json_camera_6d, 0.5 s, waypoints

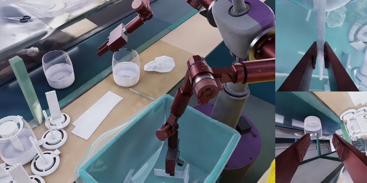R -185 -204 1228, -78 51 36, 2 60 -80, 44. L 177 415 1250, 5 87 48, -27 48 -84, 11. Camera 950, 0 -72 -70
{"right": {"position": [-0.185, -0.204, 1.228], "rotation": [0.622, 0.621, 0.477, 0.019, 0.597, -0.802], "gripper": 0.044}, "left": {"position": [0.177, 0.415, 1.250], "rotation": [0.962, 0.084, -0.258, -0.266, 0.479, -0.837], "gripper": 0.011}}

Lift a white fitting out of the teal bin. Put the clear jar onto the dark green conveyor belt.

{"right": {"position": [-0.140, -0.262, 1.308], "rotation": [0.518, 0.244, 0.820, 0.540, 0.651, -0.534], "gripper": 0.045}, "left": {"position": [0.177, 0.415, 1.250], "rotation": [0.962, 0.084, -0.259, -0.267, 0.478, -0.837], "gripper": 0.000}}
